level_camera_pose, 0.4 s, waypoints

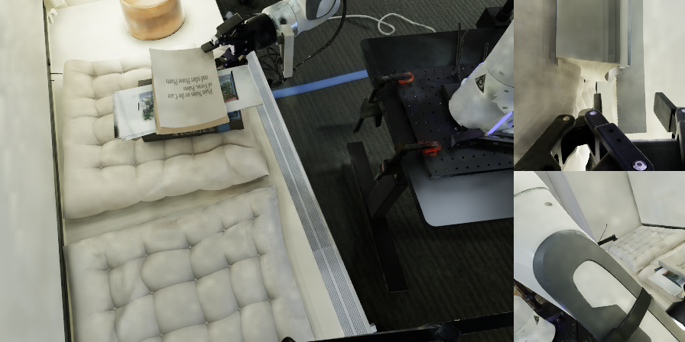R -110 635 637, -85 2 -52, -2 -100 -1, 52. Camera 749, 0 88 48, 100 0 0
R473659409415502448498400499052

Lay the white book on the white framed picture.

R482656415413500450500400500051
